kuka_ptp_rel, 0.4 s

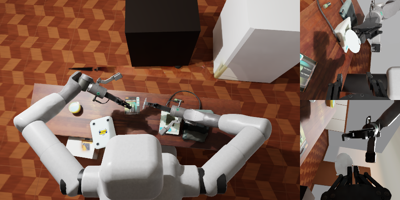R joints 71 51 -125 -99 -40 4 -42, 369 -8 168, 32 94 -7, -18 13 97, 4. L joints -86 45 118 -76 -93 42 -64, 359 90 166, -34 -83 -45, -48 -26 84, 51. Camera 48 -38 1214, 31 1 -95, -1 -100 -1

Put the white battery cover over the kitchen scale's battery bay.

R: PTP_REL {A1 -3.66, A2 -2.62, A3 1.46, A4 4.83, A5 -0.49, A6 0.76, A7 -8.60}
R: GRIP(0.0)
L: PTP_REL {A1 2.56, A2 -1.42, A3 -1.21, A4 2.36, A5 -3.91, A6 -0.18, A7 -0.96}
L: GRIP(51.6)
